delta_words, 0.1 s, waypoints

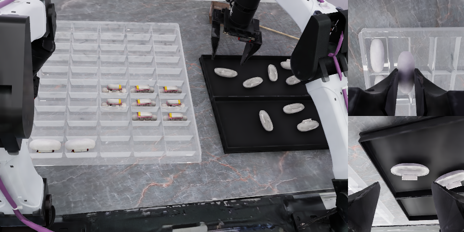R 247 649 751, -3 100 4, 100 3 -8, 76. L -229 628 495, -53 84 -4, -11 -2 99, 22. Camera 713, 12 77 63, 99 -16 0

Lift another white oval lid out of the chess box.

R up 2 away 2 tipaway 1 close 1 L left 1 up 2 near 6 tipnear 2 tipleft 1 close 22
